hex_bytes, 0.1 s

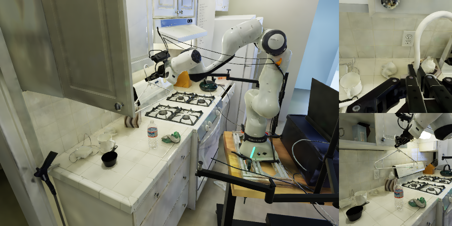R -129 339 1155, -76 47 45, 48 -6 87, 8. Camera 780, 0 43 90, 100 0 0

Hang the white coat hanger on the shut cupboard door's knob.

8077F580A8058047E4FFC
